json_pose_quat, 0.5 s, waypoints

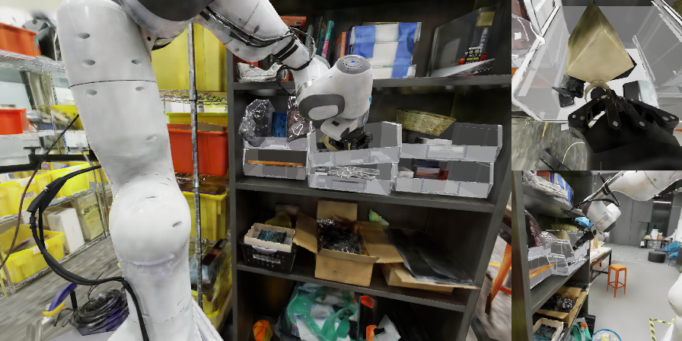R 638 -44 150, 67 26 -70, 48 -87 13, 8. Camera -100 -380 289, 65 71 -27, 74 -67 1
{"arm": {"position": [0.638, -0.044, 0.150], "rotation": [0.037, -0.886, -0.252, -0.388], "gripper": 0.008}}

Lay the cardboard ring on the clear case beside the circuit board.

{"arm": {"position": [0.647, -0.044, 0.146], "rotation": [0.035, -0.887, -0.253, -0.385], "gripper": 0.000}}
